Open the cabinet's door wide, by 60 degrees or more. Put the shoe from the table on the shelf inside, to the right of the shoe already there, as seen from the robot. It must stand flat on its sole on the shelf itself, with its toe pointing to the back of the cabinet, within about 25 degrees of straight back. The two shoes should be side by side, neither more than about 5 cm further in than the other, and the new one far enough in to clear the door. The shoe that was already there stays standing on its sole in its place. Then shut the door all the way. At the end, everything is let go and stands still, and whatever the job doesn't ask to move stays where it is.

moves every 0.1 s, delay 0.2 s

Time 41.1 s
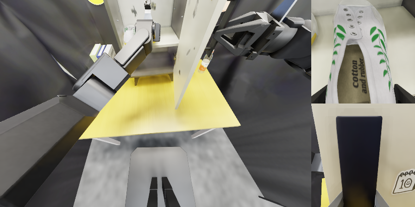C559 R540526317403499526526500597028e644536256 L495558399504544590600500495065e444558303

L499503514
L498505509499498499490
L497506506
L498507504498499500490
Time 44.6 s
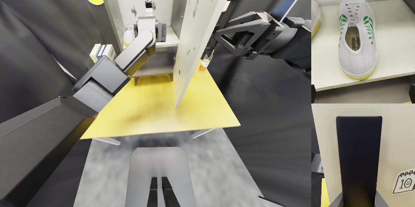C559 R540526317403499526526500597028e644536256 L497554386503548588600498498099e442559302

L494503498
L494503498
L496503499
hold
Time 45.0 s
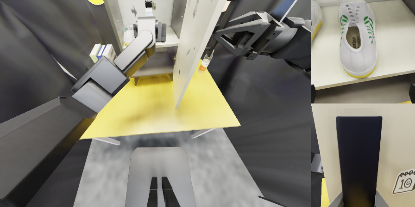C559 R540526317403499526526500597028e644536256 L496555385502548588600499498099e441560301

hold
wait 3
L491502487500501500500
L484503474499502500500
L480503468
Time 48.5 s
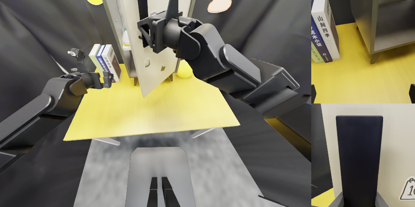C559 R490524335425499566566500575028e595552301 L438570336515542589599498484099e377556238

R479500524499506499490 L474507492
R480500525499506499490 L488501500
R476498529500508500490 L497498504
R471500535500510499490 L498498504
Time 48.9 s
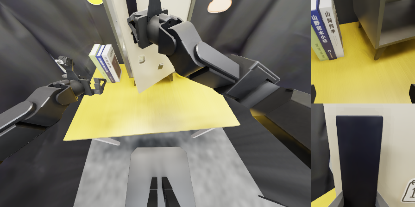C559 R482524343431499572572501569028e583550306 L429573330514543589599501484099e373550230

R474500537499510499490 L498498504
R476500539499510499490 L498498504
R478499541500511499490 L498500503
R482499541500511499490 L498500503
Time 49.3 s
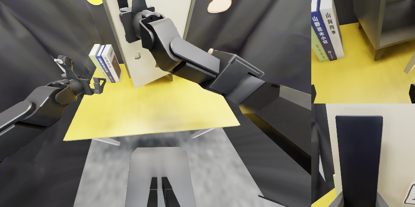C559 R473524354439499580580501561028e572548309 L429573330515543589599501483099e373550230

R484500541499511499490 L499500502
R486500540500511499490
R492500528500508499490
R495500524499507499490
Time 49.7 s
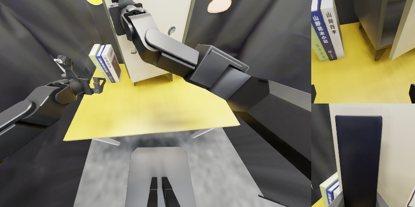C559 R466524367449499586586501551028e560545312 L429573331514543589599500484099e373550230

R495497523500506499490
R495499525499507499490
R497499521499506499490
R498499518499505499490
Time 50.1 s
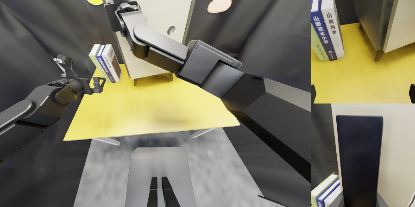C559 R463524373454499589589501546028e554543312 L429573331514543589599500484099e373550230

R499499516500505499490
R499499516500505499490
R500499515499505499490e492486503
R500499514499504499490e492485503
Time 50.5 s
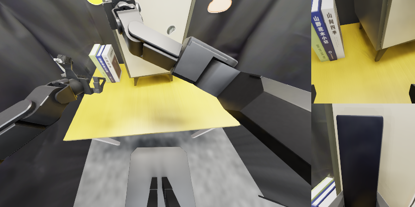C559 R462524377458499591591500542028e551541312 L429573331514543589599500484099e373550230

R499499513500504499490
R500497510501504500490
R500498507500503500490
R500497506
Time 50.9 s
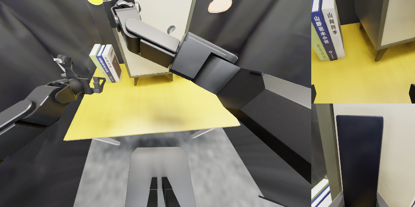C559 R462524380460499591591501540028e550539313 L429573331514543589599500484099e373550230

R500497506
R500497506
R500497506
R500497506
R500497506
R500497506
R500497506
R500497506
R500497506
R500497506
R500497506
R500497506500503500533
R500497506500503500533
R499497505500502499529
R494494498501499500508
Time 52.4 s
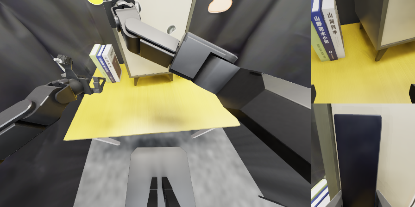C559 R463525382462501593593501538052e549539313 L429573331514543589599500484099e373550230

R494493497
R496494498
R499497499
R505498486
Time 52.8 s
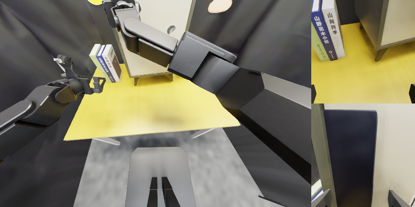C559 R462524382462500592592501538060e549539313 L429573331514543589599500484099e373550230

R510500471
R505497472502497500500
R511501477
R516505478
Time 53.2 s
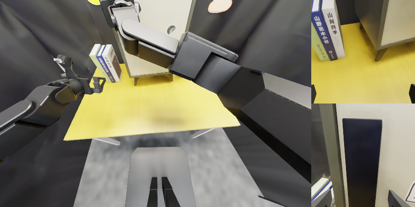C559 R462522374461500592592501539060e550538313 L429573331514543589599500484099e373550230

R514505476500498500500
R508505484
R509505487
R511507488
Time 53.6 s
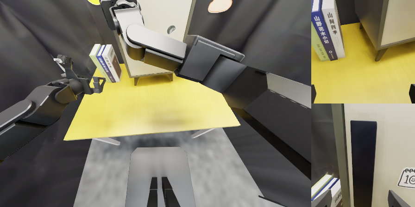C559 R466522367460500592592501540060e554538313 L429573331514543589599500484099e373550230

R510507488
R509506490500499499500e512500500
R509506492e511500500
R510504493
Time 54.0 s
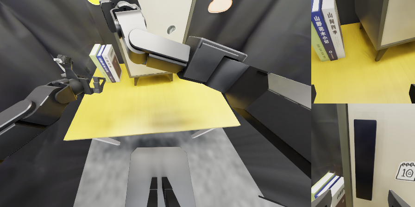C559 R468522363460500592592501540060e556538313 L429573331514543589599500484099e373550230

R509502493
R508501492
R508501495
R507500498
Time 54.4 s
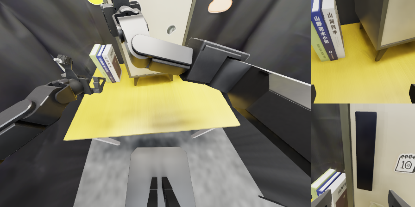C559 R469524360460501592592501540060e557538313 L429573331514543589599500484099e373550230

R507500500
R507500500
R507500500
R505501501
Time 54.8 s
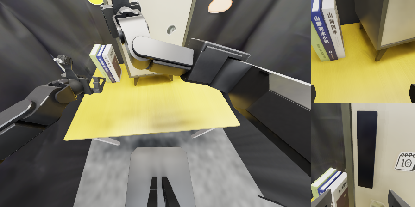C559 R469524359460501592592501540060e557538313 L429573331514543589599500484099e373550230

R502501500
hold
hold
hold
